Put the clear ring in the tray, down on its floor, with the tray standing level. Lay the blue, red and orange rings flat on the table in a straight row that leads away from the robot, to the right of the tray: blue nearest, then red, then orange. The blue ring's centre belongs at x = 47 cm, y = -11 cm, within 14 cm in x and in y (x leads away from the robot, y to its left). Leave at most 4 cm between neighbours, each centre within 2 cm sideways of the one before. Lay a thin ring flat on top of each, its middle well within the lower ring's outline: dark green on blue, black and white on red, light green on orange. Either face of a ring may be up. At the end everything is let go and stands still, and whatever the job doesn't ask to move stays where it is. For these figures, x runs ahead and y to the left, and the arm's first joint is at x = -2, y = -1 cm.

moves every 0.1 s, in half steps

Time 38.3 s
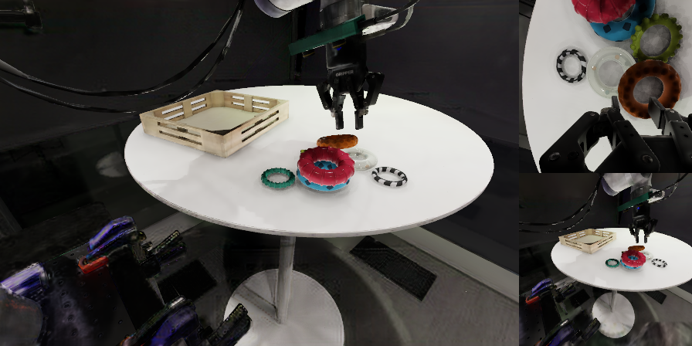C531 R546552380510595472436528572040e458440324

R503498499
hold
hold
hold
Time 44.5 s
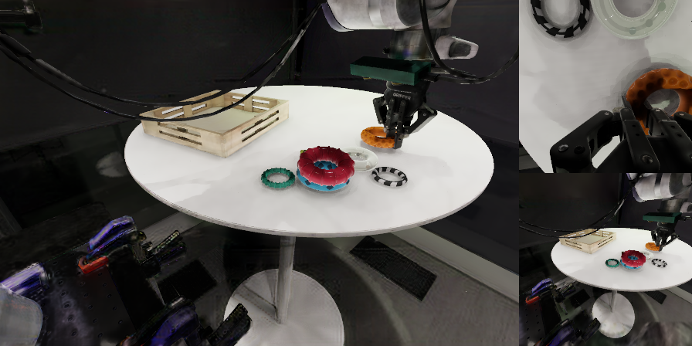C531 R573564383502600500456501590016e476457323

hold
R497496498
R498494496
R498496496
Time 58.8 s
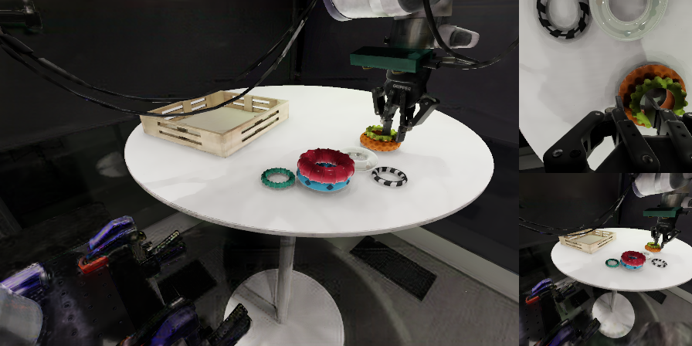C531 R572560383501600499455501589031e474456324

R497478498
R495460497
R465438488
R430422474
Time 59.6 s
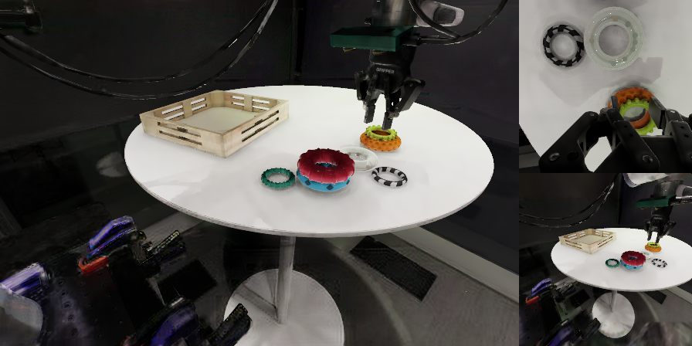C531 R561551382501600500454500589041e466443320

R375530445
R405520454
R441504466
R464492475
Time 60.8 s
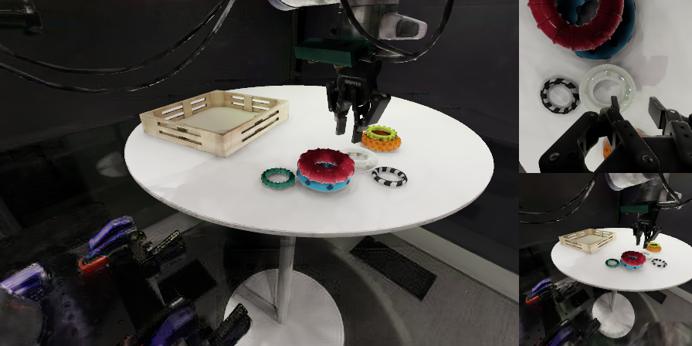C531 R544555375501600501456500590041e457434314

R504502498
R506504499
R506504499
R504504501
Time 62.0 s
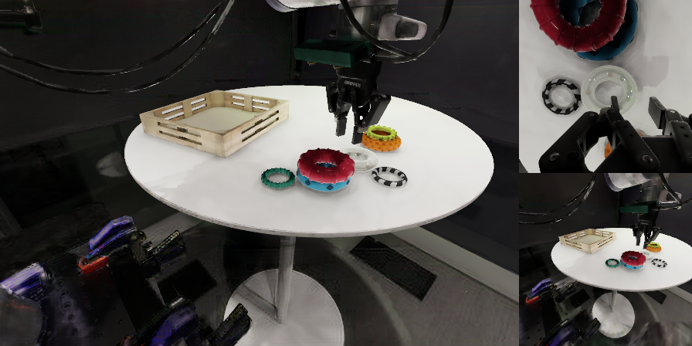C531 R544555374501600500456501590041e456433314

R503500502
R503498502
R503498502
hold
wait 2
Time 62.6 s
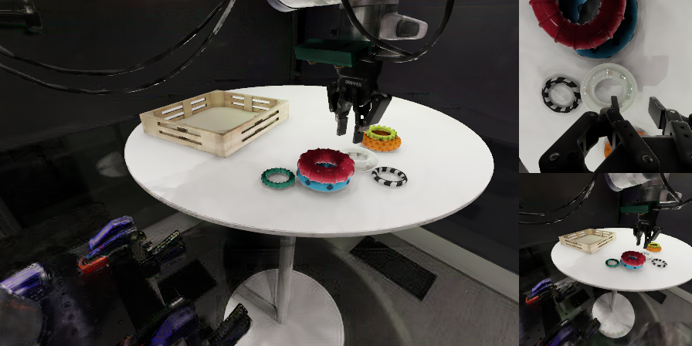C531 R544555374501600500456501590041e457434315

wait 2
R498510499
R498520499
R500536500
R500548500
R502550501
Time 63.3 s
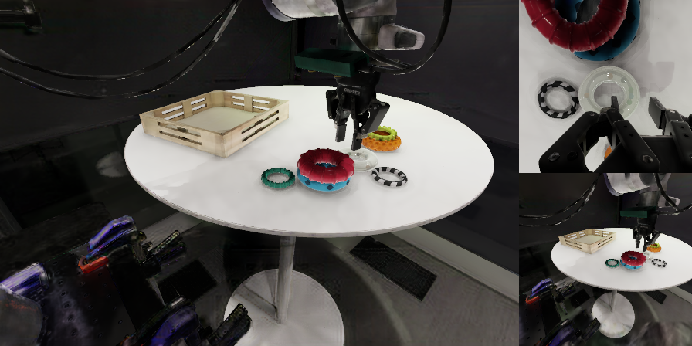C531 R544559374501600499456501590041e458435316

R502546501
R502534501
R502520501
R502508501
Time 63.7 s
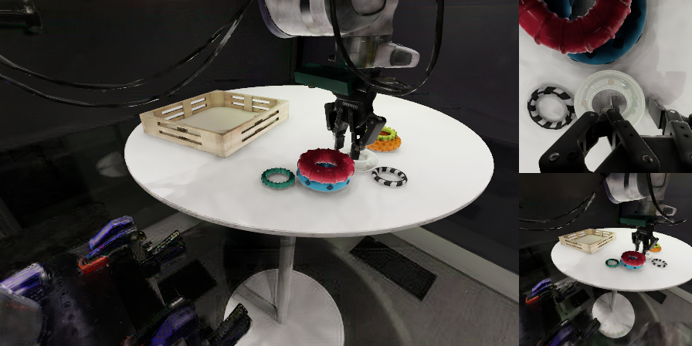C531 R544565374500600499456501590041e460438317

hold
hold
hold
R500498500502500501460
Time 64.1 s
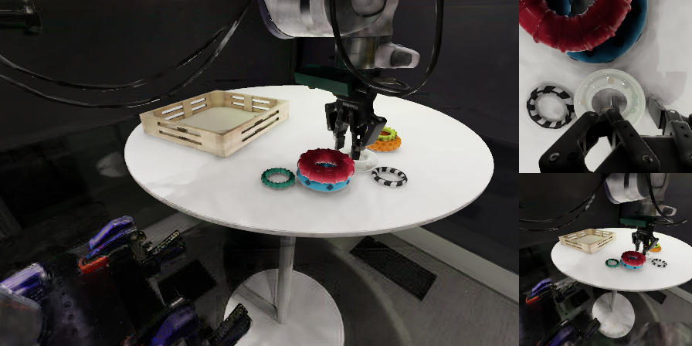C531 R544565374501600499456501590039e460438318

R498498499502500501460
R498498499502500501463
R498498499502500501474
R498498499502500501478
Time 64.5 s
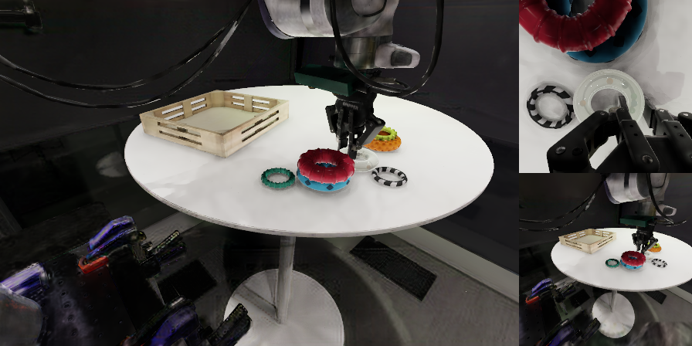C531 R545565374501600499456501590023e460438318

R498498499502500501478
R498498499502500501478
hold
R497498501
R496498502
R496498502
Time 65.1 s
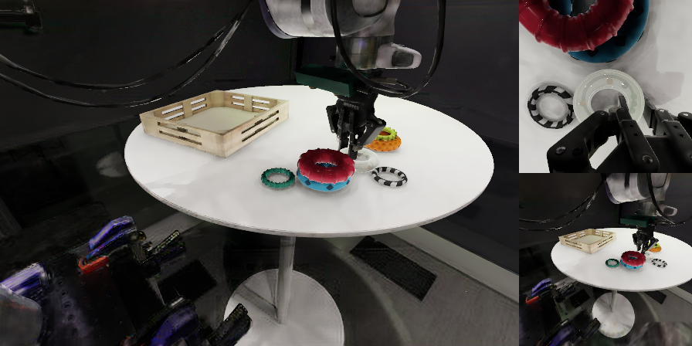C531 R545565374501600500456500590023e460437317

R496498502
R497498501
R497498501
R497498501
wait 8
R497478498
R497456501
R483420508
R468392515
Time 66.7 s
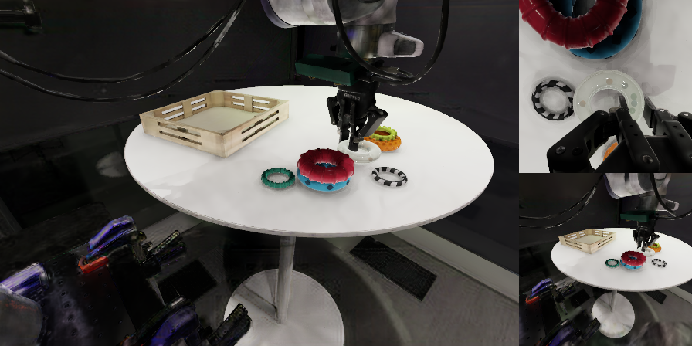C531 R544559375501600501455500589023e458435316

R431400537
R398422556
R362458577
R342484588
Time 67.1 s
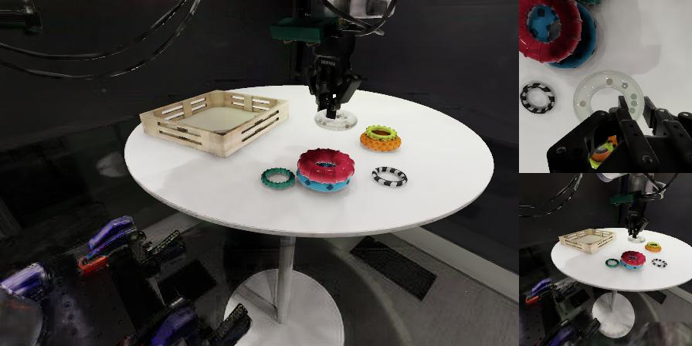C531 R534547383501600503454498589023e450430313

R333498591
R338502590496504499490
R344500589497504498490
R351498589496504495490
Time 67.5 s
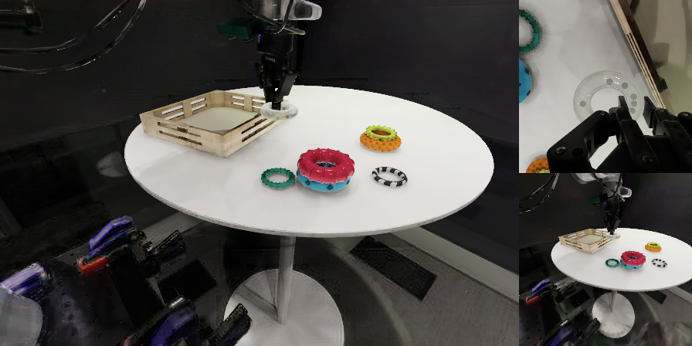C531 R506547400497600502454497589023e442427315

R358496589497504493490
R362496592498504492490
R377498583500506493490
R393500577499506494490
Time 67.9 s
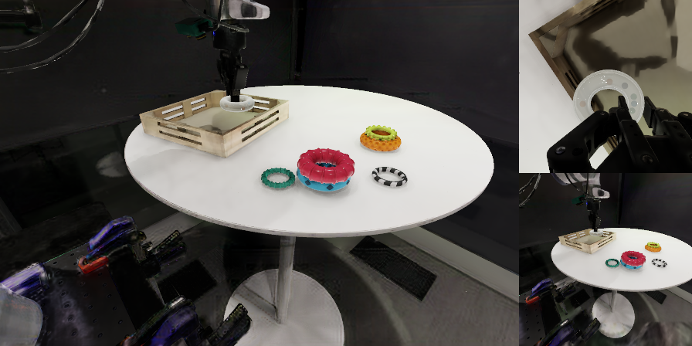C531 R482546414498600502454498589023e436426318

R424522562499504494490
R448542551499504494490
R477568537499504494490
R494588530499504494490
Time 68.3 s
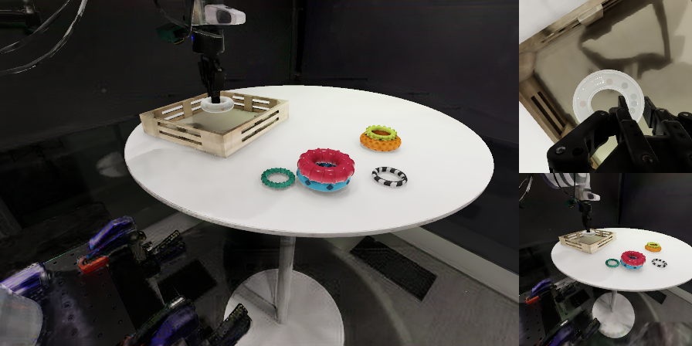C531 R468549421498600502454497589023e434427321

R505590521499504494490
R510582517499504494490
R511560515499504494490
R514538515499504494490
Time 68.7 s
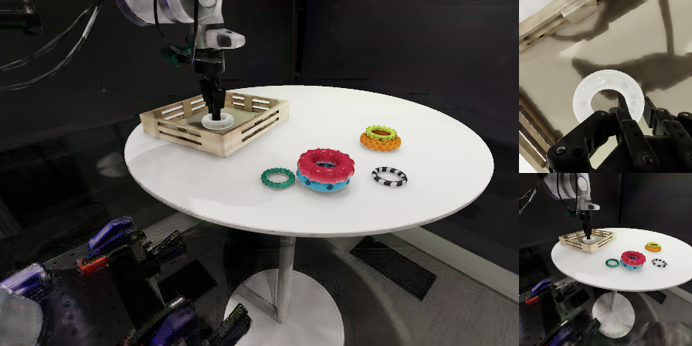C531 R467561422498600502454497589023e436431327

R514520515499504494490
R515512513499504494490
R514508515500504493490
R514508515500504493490
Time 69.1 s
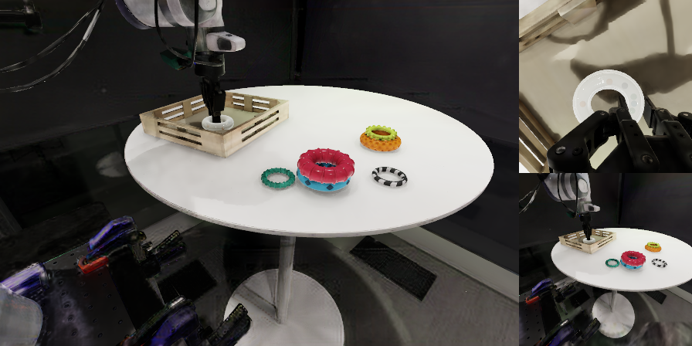C531 R467562422498600502455498589023e437431328

R515508513499502494490
R511510512
R509508511
R506508509
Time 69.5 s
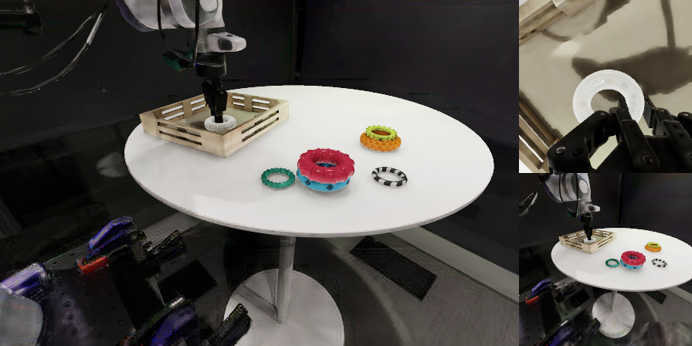C531 R469562423500600501455499590023e437432329

R504504505
hold
hold
R499496497
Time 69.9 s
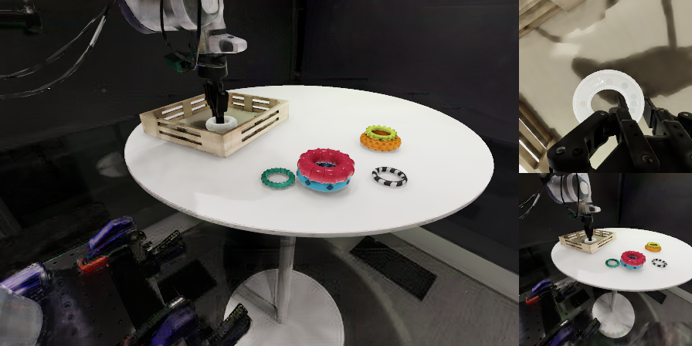C531 R469563424500600501456499590023e437433330

R498496496
R498498496
R498498496
R498498496
R498498496
R498498496
R498498496
R498498496
R498498496
R498498496
R498498496
R498498496
R498498496
R498502499
R499508502
R499508502500500500518
R499508502500500500518
R500506500500500500518
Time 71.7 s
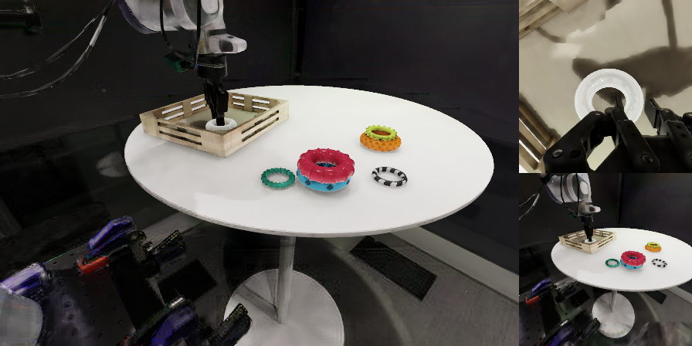C531 R469563424500600501455499590031e437433330

R502502501500500500509
R502484501
R503466499
R512426486
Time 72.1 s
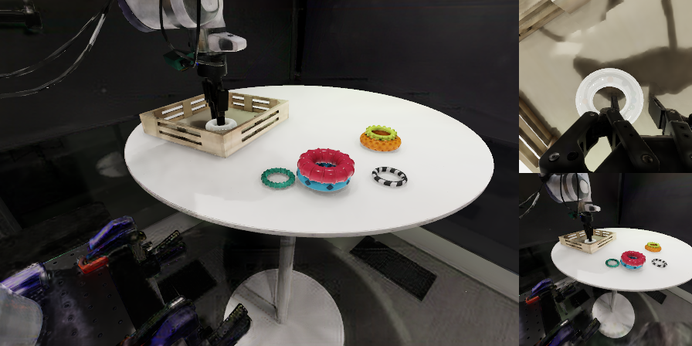C531 R469561423500600501456499590041e437432328

R521390473503500499500
R548382441506500499500
R569388407507500500500
R590432370509500501500
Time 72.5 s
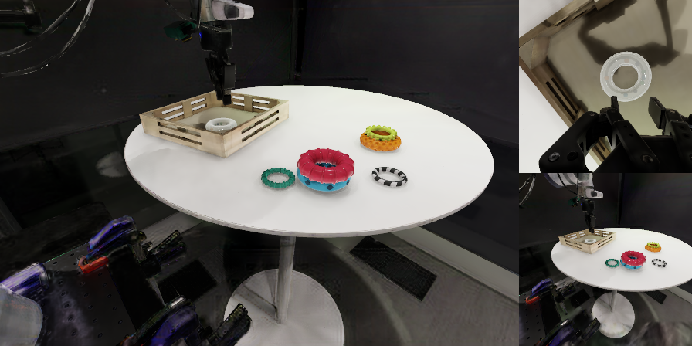C531 R477545416502600502456499590041e434426319

R601470346509500501500
R603498336509500501500
R606512340513500499500
R604514346516500499500
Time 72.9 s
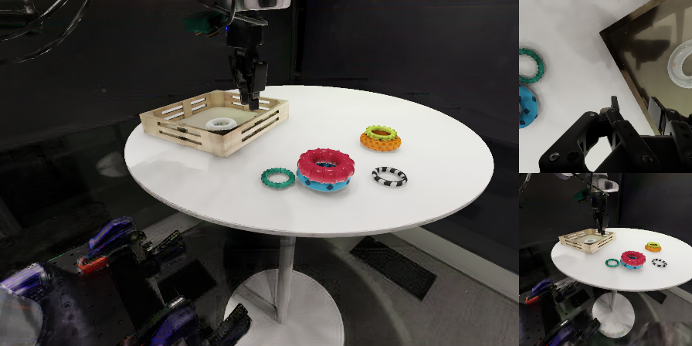C531 R493543395502600503456498590041e432421307

R605512351517500497500
R603508357517500497500
R602506362515498496500
R592504381515498496500
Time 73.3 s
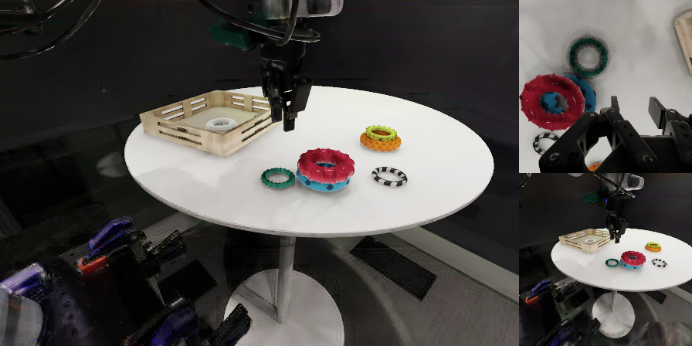C531 R509546371503600508457494590041e432419299

R583504397513498495500
R563502427512498496500
R548502448511498495500
R533500474508500496500
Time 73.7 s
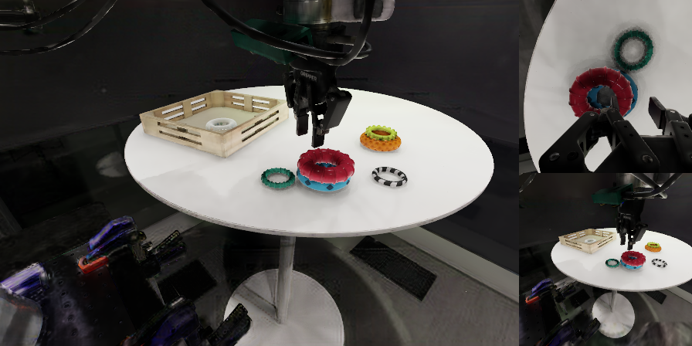C531 R520547355503599511456491590041e433419295

R522498489508500496500
R514498500508500496500
R512498504506500495500
R512498504505500496500
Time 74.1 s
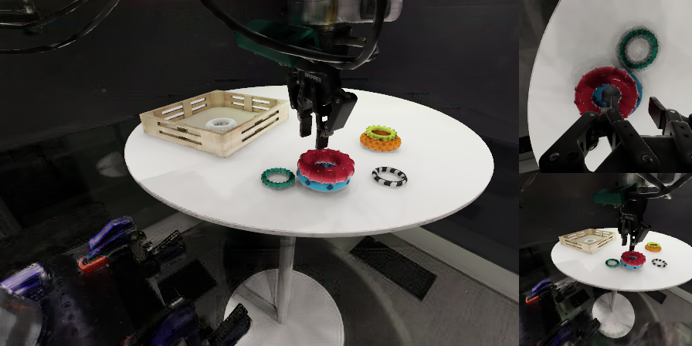C531 R521547354503599512456490589041e434419295

R512498504505500496500
R512498504505500496500
R511498502
R507500500
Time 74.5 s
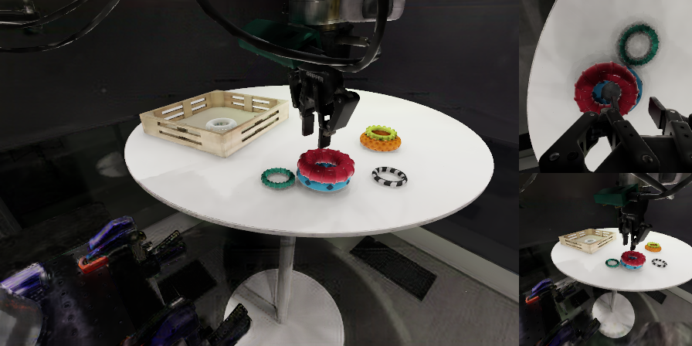C531 R522546354504599514456490589041e434419295

hold
hold
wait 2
R501512506492500502500
R500522510484500501500
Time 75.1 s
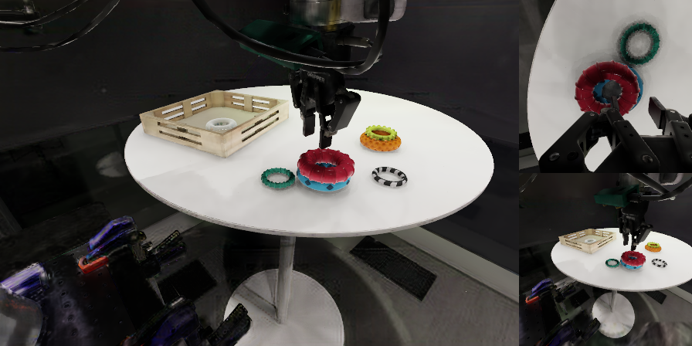C531 R523547354505599514456490589041e434419295

R502540511483500503500
R506554512483500503500
R512556511489502502500
R516554509490502500500
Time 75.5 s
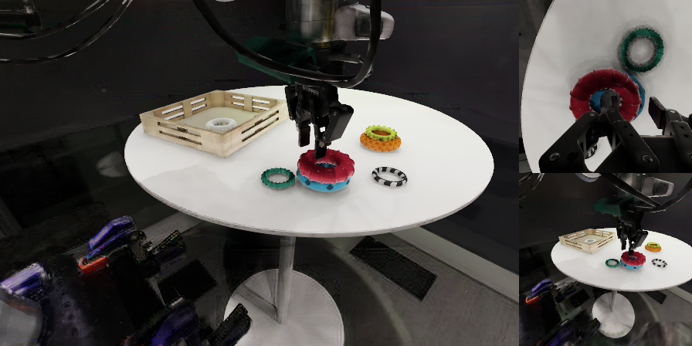C531 R521553355503600509455493589041e437420298

R516540509493502500500
R515528510494502498500
R515516510
R513508509
